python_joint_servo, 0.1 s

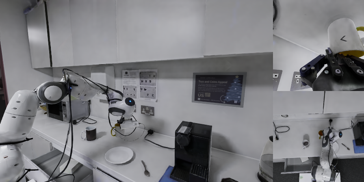R joints -6 21 -9 -102 56 127 -102, 712 -53 125, 41 53 -74, -81 59 -2, 10. Camera -102 -773 562, 80 58 -14, 58 -81 -1
arm.servo_j([-0.111, 0.371, -0.155, -1.772, 0.985, 2.209, -1.787])
arm.gripper.move(0.010)

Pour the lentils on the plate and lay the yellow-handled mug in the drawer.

arm.servo_j([-0.155, 0.177, -0.210, -1.999, 0.991, 2.242, -1.767])
arm.gripper.move(0.000)
